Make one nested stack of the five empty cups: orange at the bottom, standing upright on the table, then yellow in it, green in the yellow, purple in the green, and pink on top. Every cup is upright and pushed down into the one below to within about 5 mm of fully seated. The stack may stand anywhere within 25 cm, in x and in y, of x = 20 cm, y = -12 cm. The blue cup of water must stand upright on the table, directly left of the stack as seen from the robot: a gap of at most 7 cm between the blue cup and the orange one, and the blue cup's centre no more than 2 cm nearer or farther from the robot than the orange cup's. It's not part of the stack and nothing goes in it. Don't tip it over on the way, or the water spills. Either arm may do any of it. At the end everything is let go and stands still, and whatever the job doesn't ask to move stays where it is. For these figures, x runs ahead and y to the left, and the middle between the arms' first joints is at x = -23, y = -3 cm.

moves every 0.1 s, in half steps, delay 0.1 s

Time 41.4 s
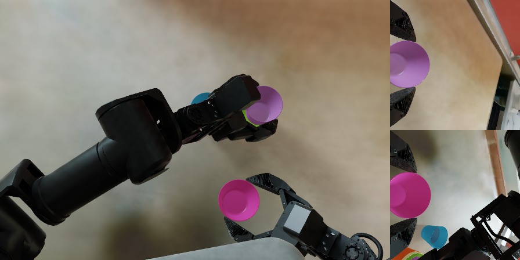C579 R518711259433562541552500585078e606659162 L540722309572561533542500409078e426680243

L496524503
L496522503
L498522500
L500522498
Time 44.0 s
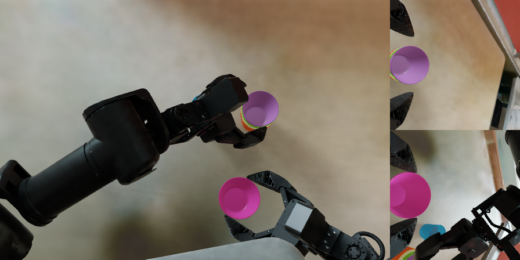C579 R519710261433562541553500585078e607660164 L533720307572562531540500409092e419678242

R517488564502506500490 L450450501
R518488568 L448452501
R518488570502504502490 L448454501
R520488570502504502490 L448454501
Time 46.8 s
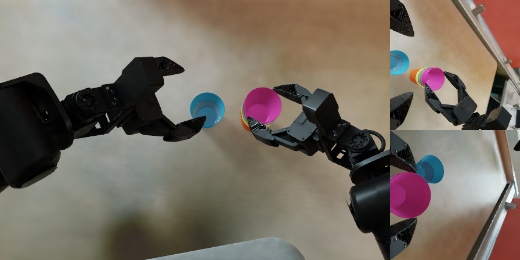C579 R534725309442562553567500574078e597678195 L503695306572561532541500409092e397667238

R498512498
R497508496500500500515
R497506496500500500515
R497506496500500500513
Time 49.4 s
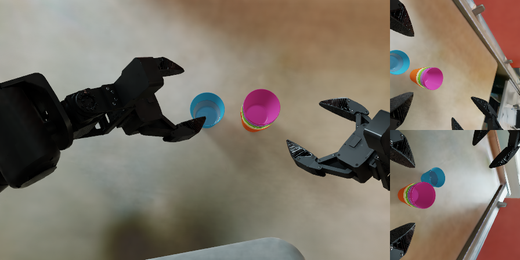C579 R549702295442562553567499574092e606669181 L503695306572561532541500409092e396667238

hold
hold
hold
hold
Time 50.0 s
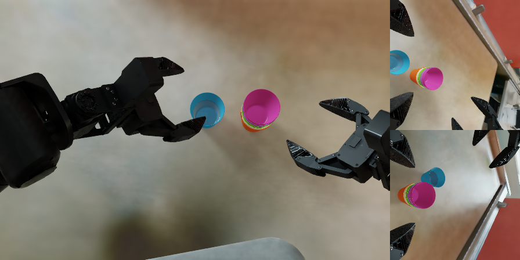C579 R549702295442562553567499574092e606669181 L503695306572561532541500409092e396667238

done
